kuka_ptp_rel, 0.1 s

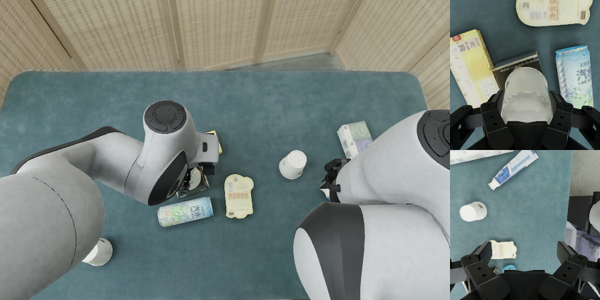R joints 1 -40 1 -153 0 112 45, 329 -240 314, -1 -1 -100, -100 -2 1, 85. L joints -15 13 -7 -137 3 149 19, 463 52 95, 0 0 -100, -100 -2 0, 60. Camera 235 -37 870, 35 -2 -93, 0 -100 2

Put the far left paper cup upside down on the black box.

L: PTP_REL {A1 0.01, A2 -0.02, A3 -0.04, A4 0.03, A5 0.04, A6 -0.06, A7 -0.10}
L: GRIP(61.3)
